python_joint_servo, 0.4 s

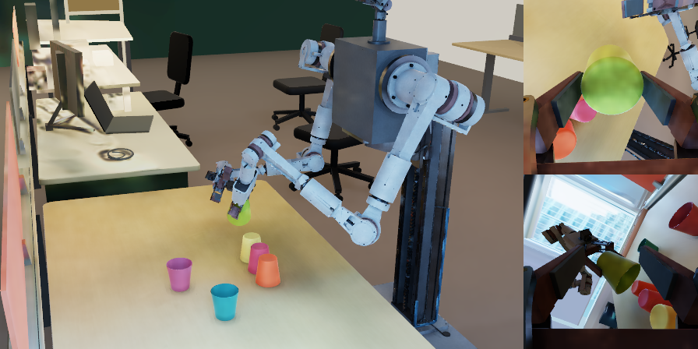R joints 105 -89 -77 -71 92 86 -29, 471 -108 225, 29 96 7, 41 -5 -91, 63. L joints -116 -89 130 -104 -53 92 -14, 447 7 207, -12 -67 -73, -65 -51 57, 61. Camera 982 1678 954, -32 -88 -34, -94 34 0
right.servo_j([1.826, -1.561, -1.342, -1.237, 1.602, 1.506, -0.508])
right.gripper.move(0.063)
left.servo_j([-2.019, -1.546, 2.262, -1.812, -0.923, 1.611, -0.242])
left.gripper.move(0.061)

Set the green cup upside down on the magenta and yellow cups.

right.servo_j([1.879, -1.530, -1.359, -1.183, 1.612, 1.545, -0.814])
right.gripper.move(0.078)
left.servo_j([-2.163, -1.704, 2.619, -1.756, -0.641, 1.911, -0.554])
left.gripper.move(0.050)
